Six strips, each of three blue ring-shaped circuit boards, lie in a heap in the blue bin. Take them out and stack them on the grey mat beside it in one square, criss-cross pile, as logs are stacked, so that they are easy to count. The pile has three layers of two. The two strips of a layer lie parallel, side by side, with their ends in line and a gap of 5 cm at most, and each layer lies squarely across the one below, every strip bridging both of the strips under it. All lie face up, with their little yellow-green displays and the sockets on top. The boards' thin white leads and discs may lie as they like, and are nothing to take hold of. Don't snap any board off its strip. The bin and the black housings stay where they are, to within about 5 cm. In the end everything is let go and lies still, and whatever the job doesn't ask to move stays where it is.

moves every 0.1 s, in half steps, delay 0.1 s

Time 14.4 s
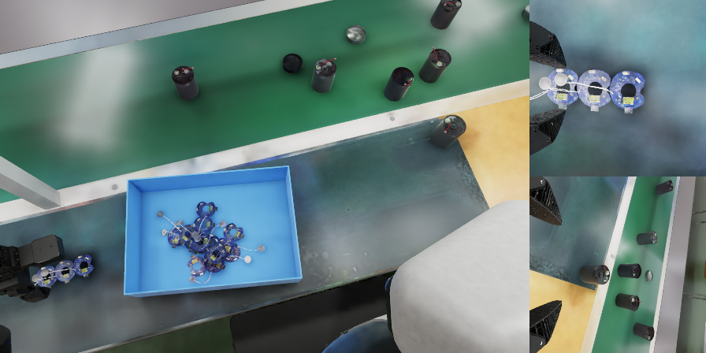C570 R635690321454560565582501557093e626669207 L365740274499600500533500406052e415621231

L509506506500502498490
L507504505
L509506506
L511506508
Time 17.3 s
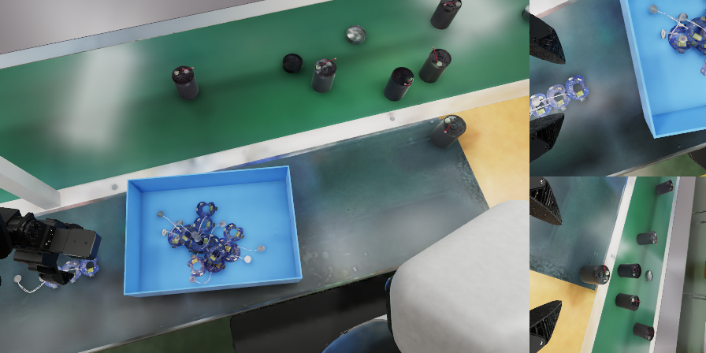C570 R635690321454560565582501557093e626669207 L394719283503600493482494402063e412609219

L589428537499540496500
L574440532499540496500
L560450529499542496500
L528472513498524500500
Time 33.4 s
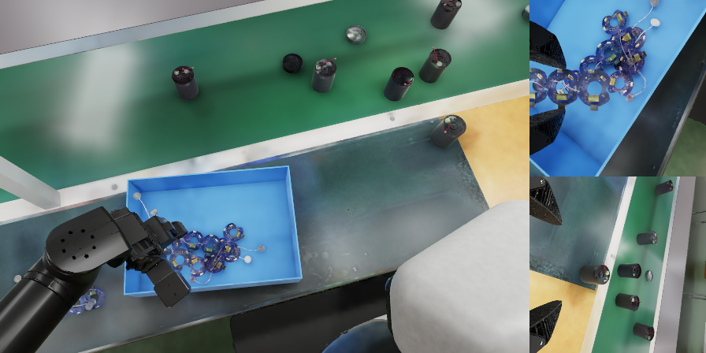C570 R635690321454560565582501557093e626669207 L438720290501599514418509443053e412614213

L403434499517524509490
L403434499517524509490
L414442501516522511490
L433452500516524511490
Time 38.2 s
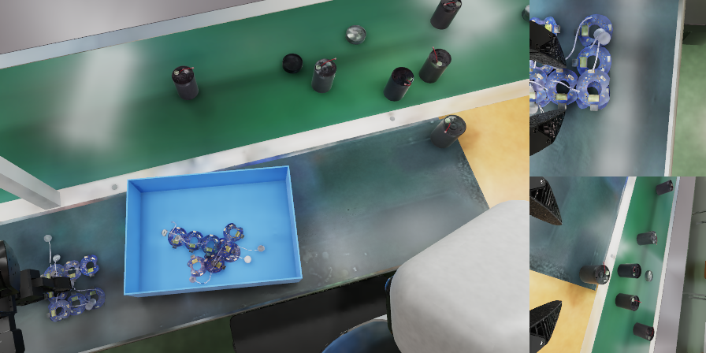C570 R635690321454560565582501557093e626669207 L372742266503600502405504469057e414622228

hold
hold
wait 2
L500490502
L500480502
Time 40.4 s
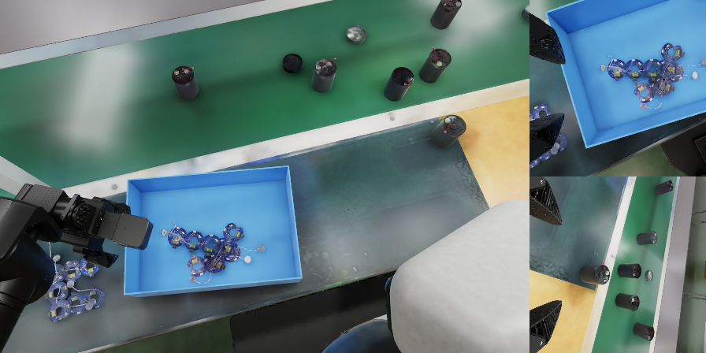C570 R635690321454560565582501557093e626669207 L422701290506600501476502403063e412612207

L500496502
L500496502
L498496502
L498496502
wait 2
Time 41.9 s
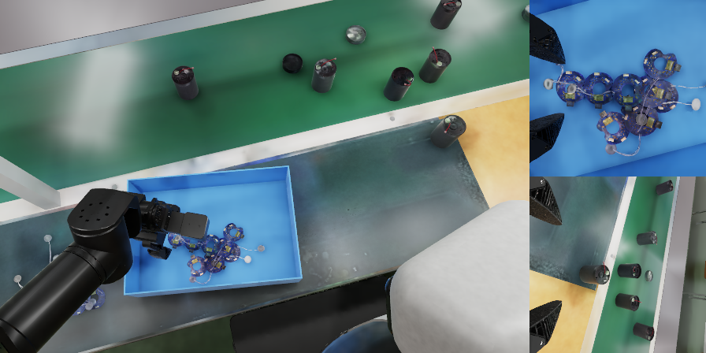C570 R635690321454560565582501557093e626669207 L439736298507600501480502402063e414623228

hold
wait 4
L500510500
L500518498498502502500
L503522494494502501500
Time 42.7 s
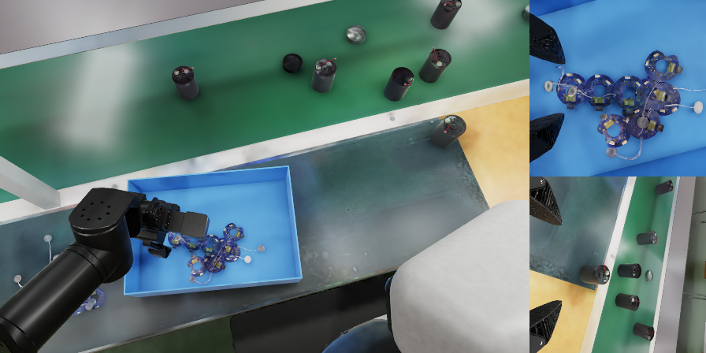C570 R635690321454560565582501557093e626669207 L439737299507600501480503402063e415624229

L505522495494502499500
L505520495
L503520494
L505514497
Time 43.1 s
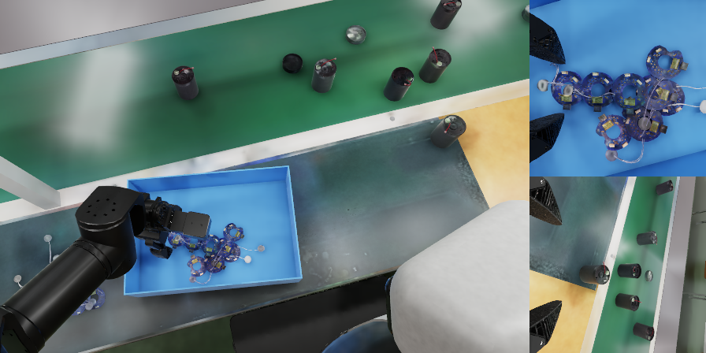C570 R635690321454560565582501557093e626669207 L439741298507600499479500402063e416625231

L505510497
L505506497
L503504494
L503502496498500500474
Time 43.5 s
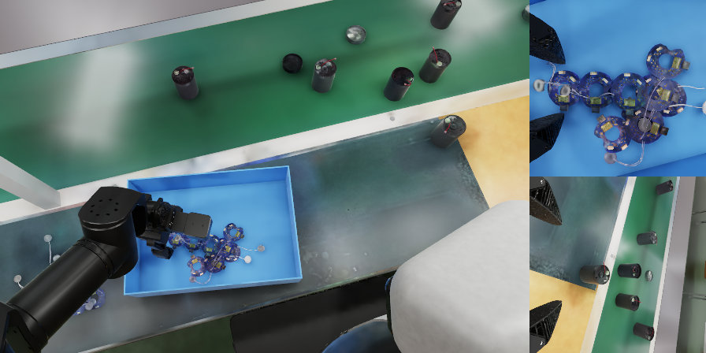C570 R635690321454560565582501557093e626669207 L440742298507600499479500402063e416626232

L503502496498500500474
L503502496500500498480
L503502496500500498486
L503502496500500500486
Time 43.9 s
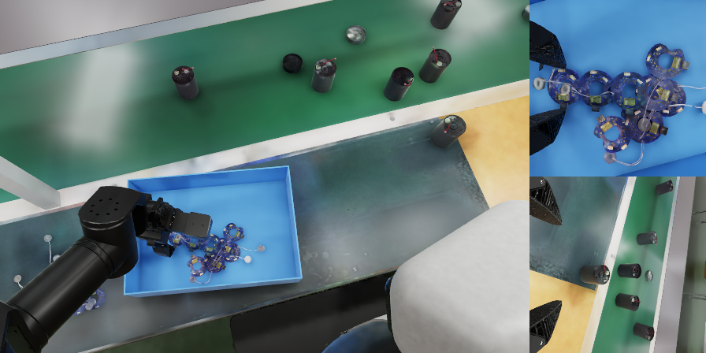C570 R635690321454560565582501557093e626669207 L440742298507600499479500402053e416626232

L501502496498500500486
L501496496
L501488496
L503468496
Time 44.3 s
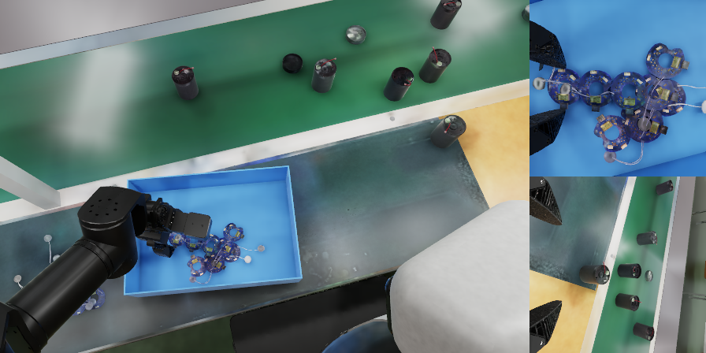C570 R635690321454560565582501557093e626669207 L440742298507600498479500402053e416626231

L500450500
L482420499508516503490
L467398494513530508490
L439400487512534510490
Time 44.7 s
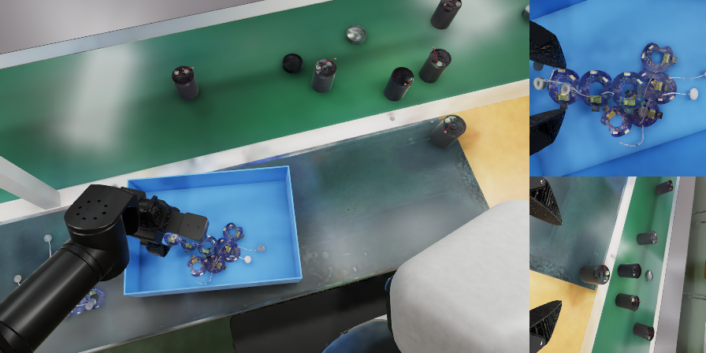C570 R635690321454560565582501557093e626669207 L438731297505600499471501404053e414621226

L426408484513536508490
L408418479512534510490
L402424478512534510490
L403426476512534510490
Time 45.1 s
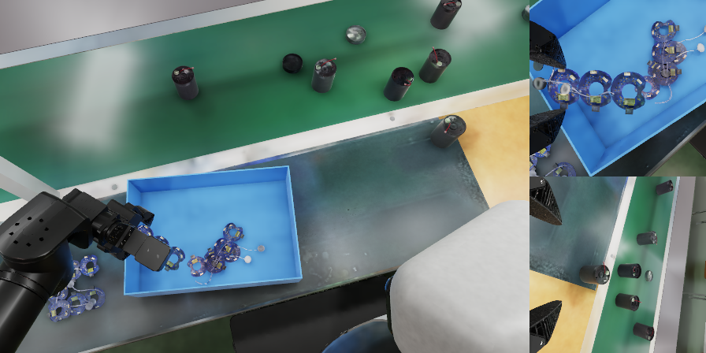C570 R635690321454560565582501557093e626669207 L424713293500600507445506417053e412614212

L400424478514532511490
L416434483514532511490
L429446487514534511490
L463470493507520505490
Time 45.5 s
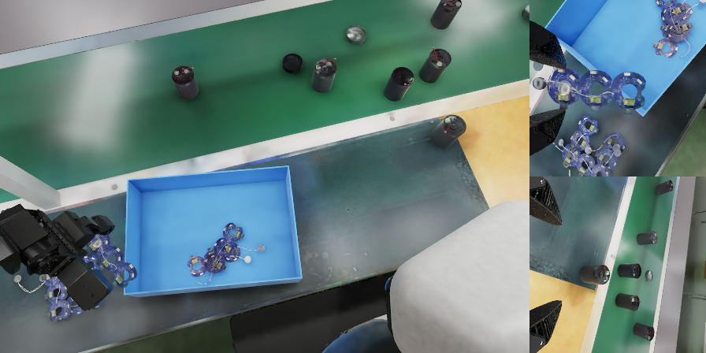C570 R635690321454560565582501557093e626669207 L407701288496599517425508435053e412611203

L484486499
hold
hold
hold
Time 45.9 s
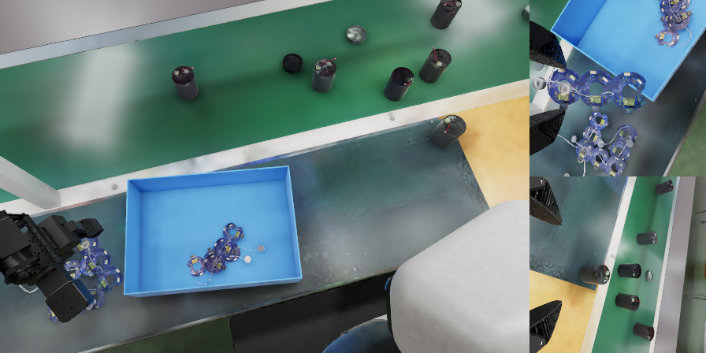C570 R635690321454560565582501557093e626669207 L404698288496598519421508439053e413611202

L495504503e500500502
L488520508500504502490e497502514
L477544512499508504490e497506530
L472566511495512503490e496510546
L464582508491516503490e496514558
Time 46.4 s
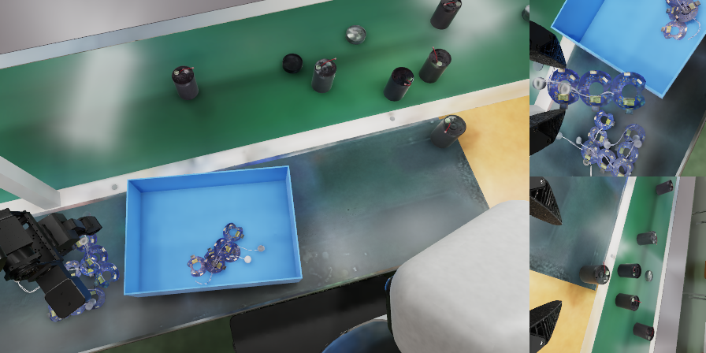C570 R635690321454560565582501557093e626669207 L400703290495598520419507442053e412611206

L463592501489518502490e498518567
L463596489487520502490e502522567
L465596477483520503490e506526566
L469588468481518503490e509528565
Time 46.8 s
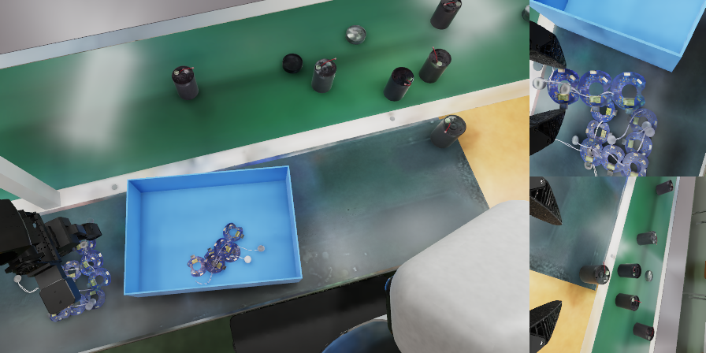C570 R635690321454560565582501557093e626669207 L393721291495599514411502454053e412615219

L476576465482518499490e512528559
L478562463482516499490e513526551
L483546469484510499490e511522539
L491526480490506500490e508514524
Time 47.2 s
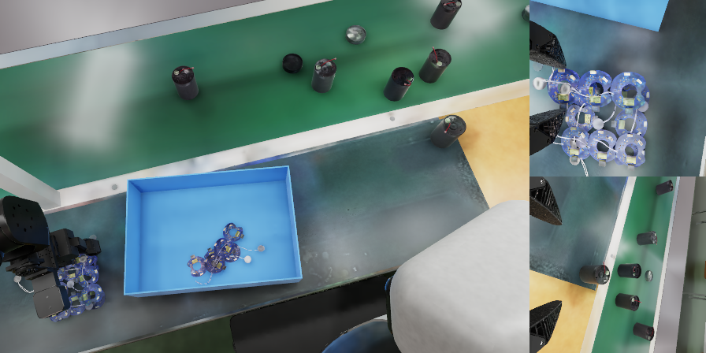C570 R635690321454560565582501557093e626669207 L388735285497600503406498465053e414620229

L496512489e503504507
L499504496
hold
hold
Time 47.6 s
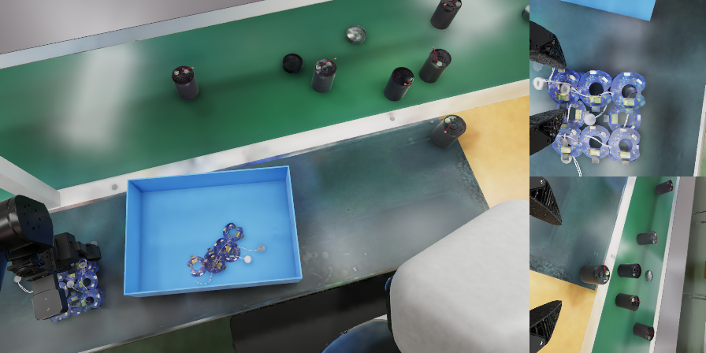C570 R635690321454560565582501557093e626669207 L387737283496600499406496467053e415621232

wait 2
L500510500
L500518500
L501520496
L499518496
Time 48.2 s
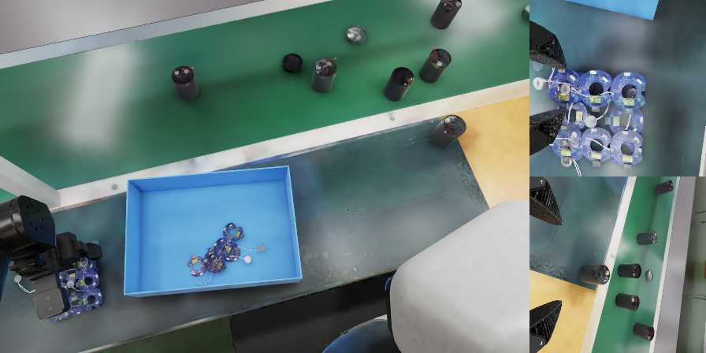C570 R635690321454560565582501557093e626669207 L387739283496600500406497467053e415622233

L499512496
L501508496
L500504498498500500514
L500504498498500500512
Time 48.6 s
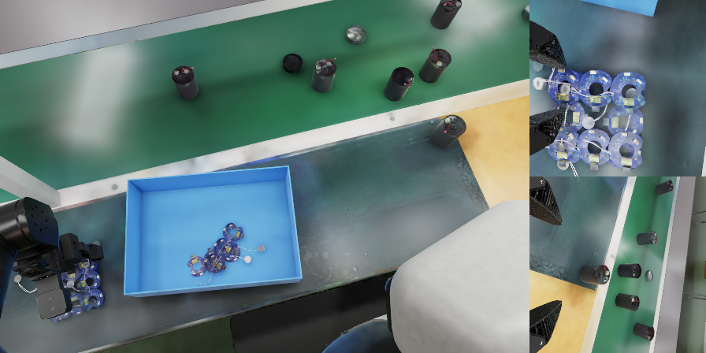C570 R635690321454560565582501557093e626669207 L387741283496600500406497467053e416623233

L499502496500500500510
L499502494
L499502494
L499502496
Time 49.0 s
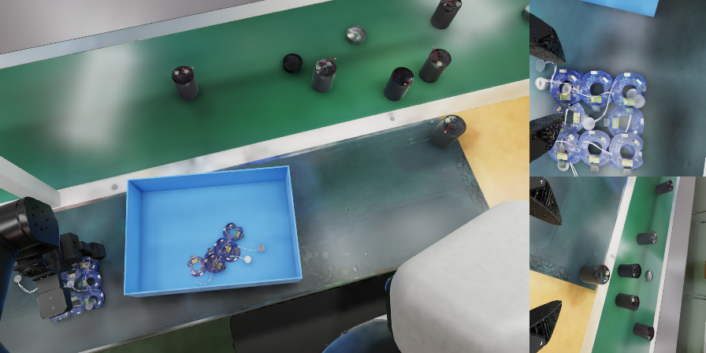C570 R635690321454560565582501557093e626669207 L387741283497600500406497467064e416623234

hold
L500490498
L500480498
L503454505506514501500
L506432509512530502500
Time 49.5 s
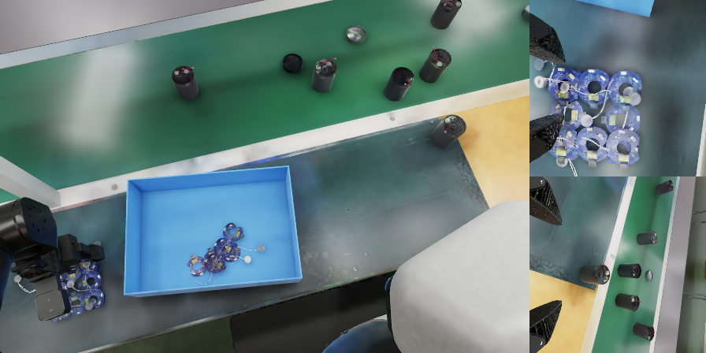C570 R635690321454560565582501557093e626669207 L387739282496600500405496469064e415621231

L535416519514538503500
L564412528514538503500
L586416540516540503500
L590424541515538505500
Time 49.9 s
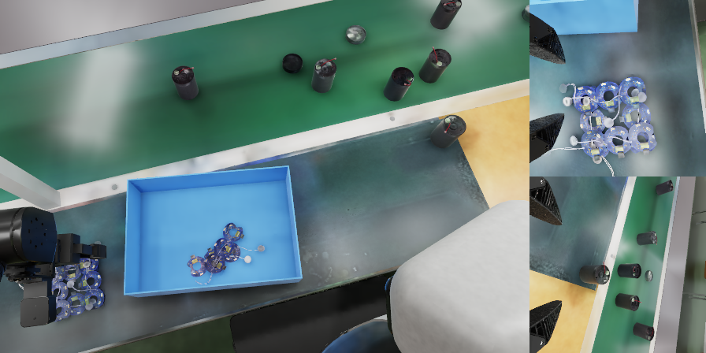C570 R635690321454560565582501557093e626669207 L395723286495599509400495494064e412615220

L594430540514538503500
L594432542514540503500
L579442535515540505500
L566452528515538505500
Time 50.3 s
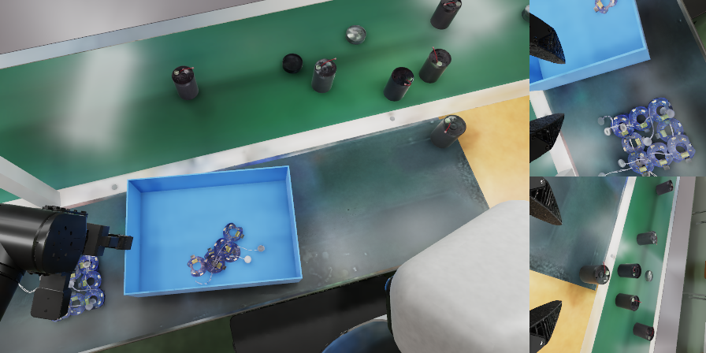C570 R635690321454560565582501557093e626669207 L413710293496598520403492521064e412612214

L534474512508522501500
L513488506502506498500
hold
hold
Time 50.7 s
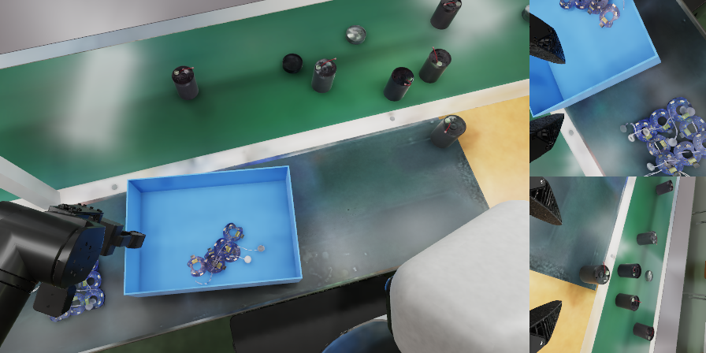C570 R635690321454560565582501557093e626669207 L420706296498597525406490533064e412611212

L506504503e499500504
L527518509498502500500e500504524
L556538514492506499500e501510553
L585558515488508498500e506516578
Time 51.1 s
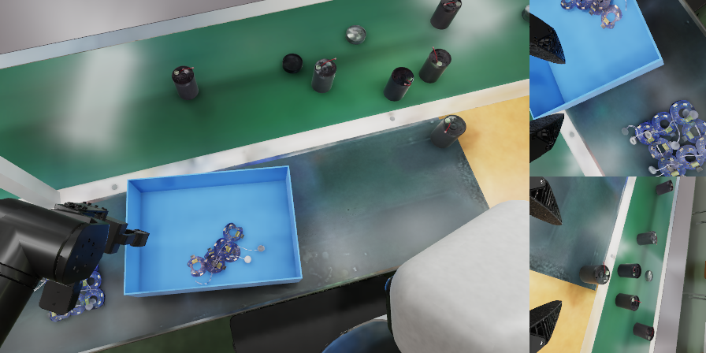C570 R635690321454560565582501557093e626669207 L423708297498597524406490533064e412612215

L603570513486510499500e511524594
L620578501482510499500e520534601
L628580491480510498500e530542603
L626574480480510500500e537546598
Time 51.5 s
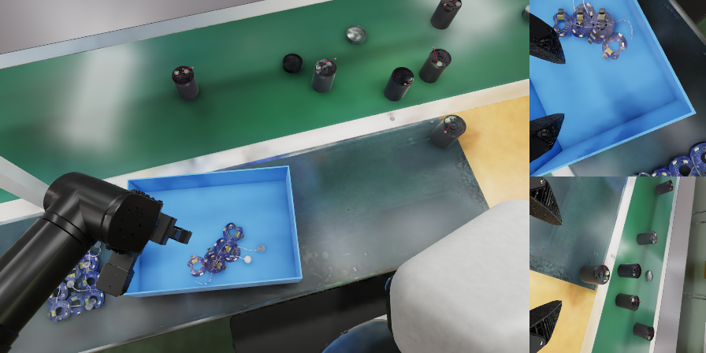C570 R635690321454560565582501557093e626669207 L444721299499599514408494539064e415617232

L619566471480508500500e541546587
L603554468482508501500e542542573
L578540472487506502500e535534553
L548524482491504503500e523522531
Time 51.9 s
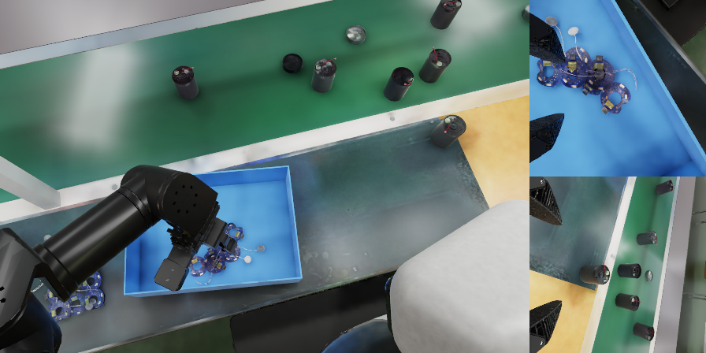C570 R635690321454560565582501557093e626669207 L465733294499600501410498544064e422624248

L520512489e512512514
L505504497
hold
hold
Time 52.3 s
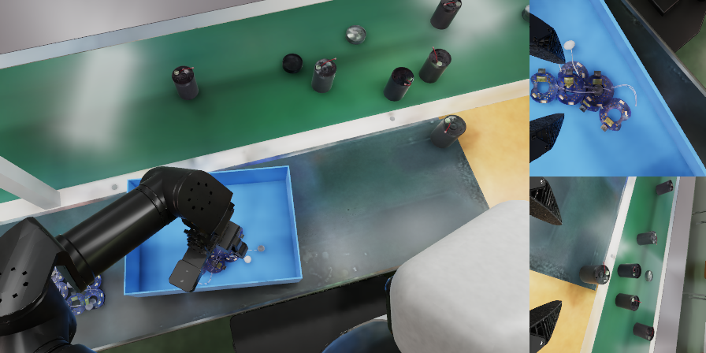C570 R635690321454560565582501557093e626669207 L470735292498600498411499546064e425627251

hold
L502510500500500498500
L502518500
L500524498501500496500
L502524498
L500522498
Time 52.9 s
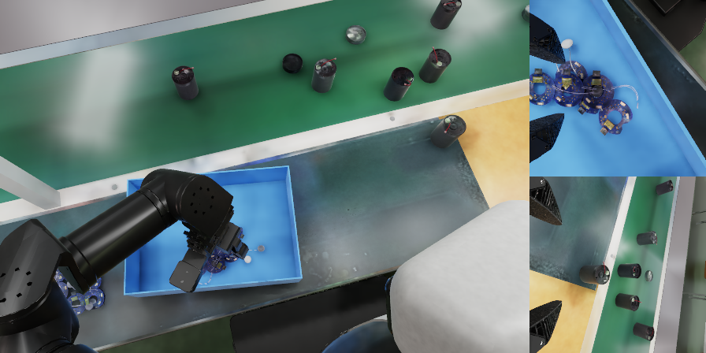C570 R635690321454560565582501557093e626669207 L470739292500600499411500546064e425628251

L500518500
L500514498
L500510498
L500504498
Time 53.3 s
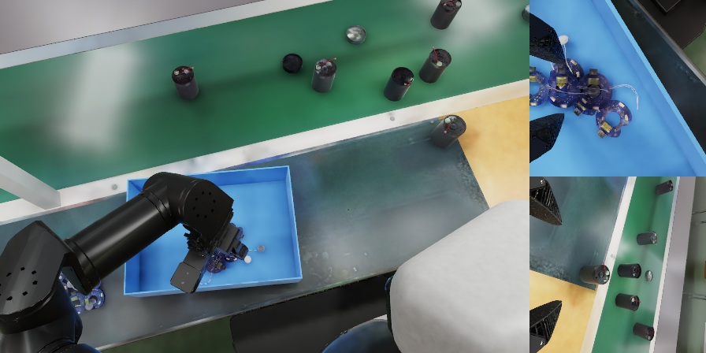C570 R635690321454560565582501557093e626669207 L470742292500600499411501546064e425630251

hold
L502502500498502498474
L502502500500500500474
L498500502500500500480
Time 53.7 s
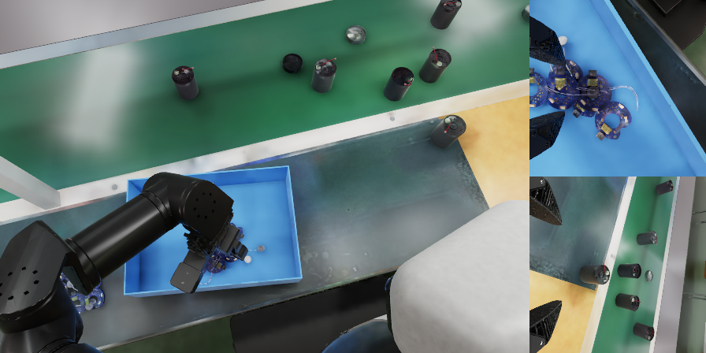C570 R635690321454560565582501557093e626669207 L470742292500600498411501546056e425630251

L502500500500500498486
L498500500500500500486
L498500500500500500486
L498492500
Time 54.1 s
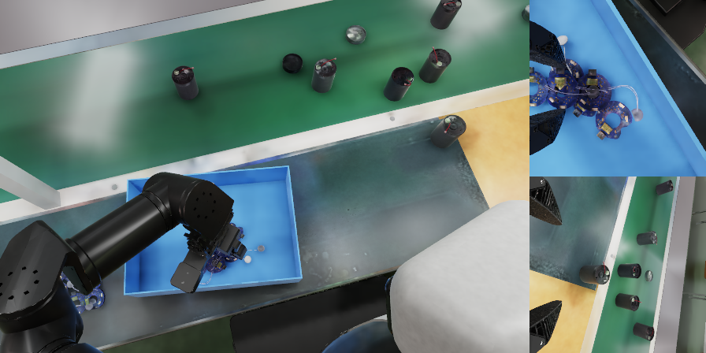C570 R635690321454560565582501557093e626669207 L470742292501600498411501546053e425630251

L500486500
L498466500500484500490
L494452501500466500490
L467434504502460500490
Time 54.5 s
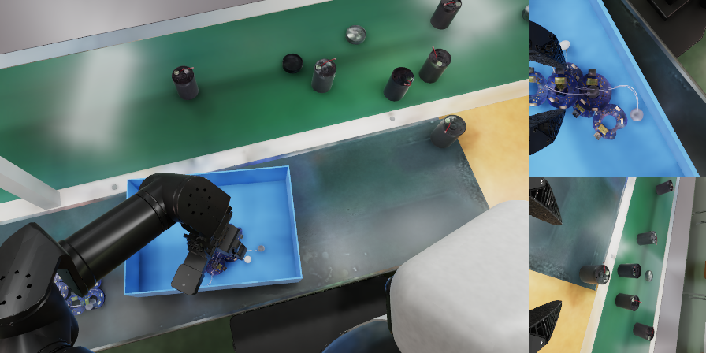C570 R635690321454560565582501557093e626669207 L470738290501600497408502539053e424628249

L445424500502460500490
L429420499502460502490
L427424497502460502490
L427424497504458501490
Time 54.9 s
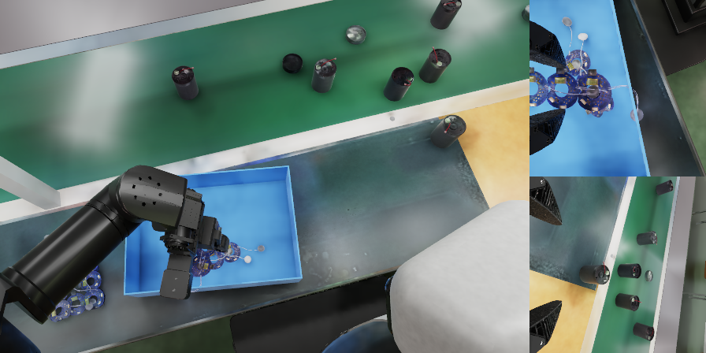C570 R635690321454560565582501557093e626669207 L459723289501600497401501511053e417621238

L425424497504458501490
L425424497502460500490
L425426497502460500490
L423426496502458502490
